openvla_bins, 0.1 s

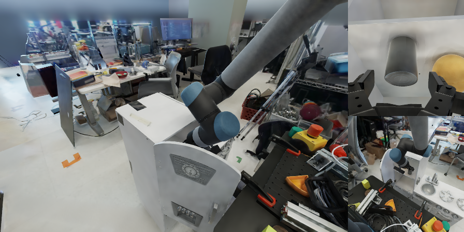R 40 135 630, -38 38 84, -79 35 -51, 64. Camera 783, 0 -82 -57

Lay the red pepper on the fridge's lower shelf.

136 124 119 125 129 122 193
